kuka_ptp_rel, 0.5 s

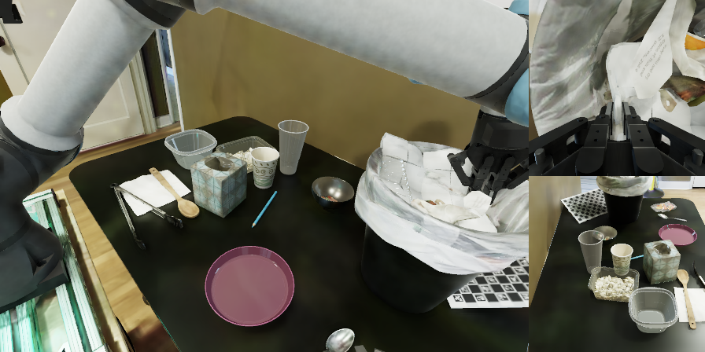R joints -222 -45 60 -114 -94 106, 681 -464 243, 6 -16 -99, -52 84 -17, 10. Camera 133 -492 528, 55 61 -57, 76 -64 5

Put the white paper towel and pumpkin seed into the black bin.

PTP_REL {A1 0.03, A2 -0.05, A3 -0.03, A4 -0.02, A5 0.00, A6 0.03}
GRIP(40.1)
